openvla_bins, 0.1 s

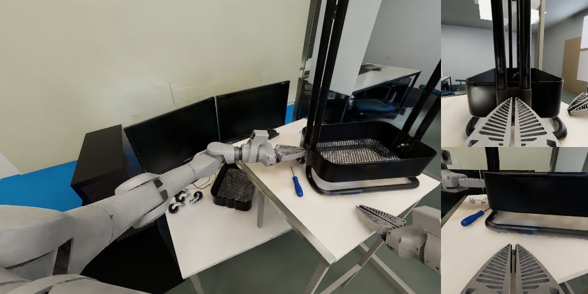R 450 200 567, -12 -16 98, 98 -17 9, 7. L 318 18 688, 100 -3 0, 2 58 -81, 3. Base. Head 13 36. Camera 548, -9 -81 -58

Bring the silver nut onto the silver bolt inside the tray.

128 127 127 128 128 128 5 128 128 129 128 128 128 7 128 128 128 128 128
